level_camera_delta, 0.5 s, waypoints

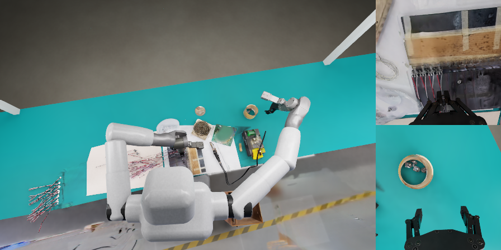R 515 1089 525, -12 89 43, 45 -34 83, 71. L -52 1184 242, 0 100 0, 16 0 -99, 5. Camera 1254, -1 94 34, 100 1 0

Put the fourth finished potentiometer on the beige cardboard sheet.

R500500500500500500501 L295496529500500500495
